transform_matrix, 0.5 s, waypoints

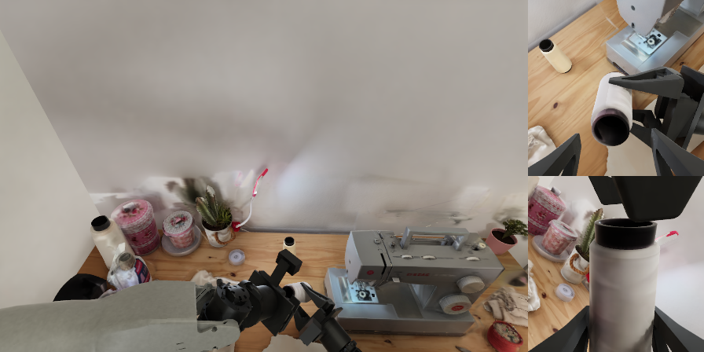R 484 -26 236, 80 59 9, 40 -64 65, 45. L 443 14 302, 50 -50 -71, -71 -71 0, 55. Base. Camera 153 62 857, 79 0 -61, 1 -100 1
right matrix: -0.440 0.404 0.802 0.484 0.486 -0.644 0.591 -0.026 0.755 0.650 0.087 0.236; gripper: 0.045
left matrix: 0.501 -0.707 0.499 0.443 -0.496 -0.708 -0.503 0.014 0.709 0.004 -0.705 0.302; gripper: 0.055
base: 0.000 0.000 0.000

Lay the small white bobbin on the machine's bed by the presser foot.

right matrix: -0.404 0.423 0.811 0.480 0.459 -0.673 0.580 -0.039 0.791 0.607 0.078 0.249; gripper: 0.030
left matrix: 0.539 -0.588 0.602 0.457 -0.404 -0.808 -0.428 0.060 0.739 -0.013 -0.674 0.315; gripper: 0.056
base: 0.000 0.000 0.001
